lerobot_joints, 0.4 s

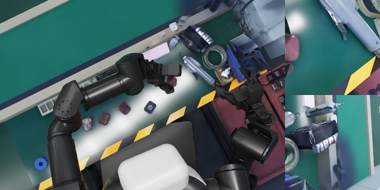R joints 19 -7 -27 -153 19 70 60, 377 -337 208, 78 22 -58, 27 -96 0, 92. L joints -69 12 -95 -77 38 38 -40, 377 -139 25, -20 -50 -84, -98 19 11, 39. Camera 263 4 1422, 5 -1 -100, -11 -99 0
{"right_j1.pos": 18.6, "right_j2.pos": -6.6, "right_j3.pos": -27.5, "right_j4.pos": -152.8, "right_j5.pos": 18.9, "right_j6.pos": 69.7, "right_j7.pos": 60.3, "right_grip.pos": 100, "left_j1.pos": -68.5, "left_j2.pos": 11.6, "left_j3.pos": -95.1, "left_j4.pos": -77.5, "left_j5.pos": 38.3, "left_j6.pos": 38.5, "left_j7.pos": -39.9, "left_grip.pos": 42}

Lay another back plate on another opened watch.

{"right_j1.pos": 18.6, "right_j2.pos": -6.6, "right_j3.pos": -27.5, "right_j4.pos": -152.8, "right_j5.pos": 18.9, "right_j6.pos": 69.7, "right_j7.pos": 60.3, "right_grip.pos": 100, "left_j1.pos": -69.4, "left_j2.pos": 12.7, "left_j3.pos": -94.5, "left_j4.pos": -79.6, "left_j5.pos": 38.9, "left_j6.pos": 39.8, "left_j7.pos": -39.6, "left_grip.pos": 28}
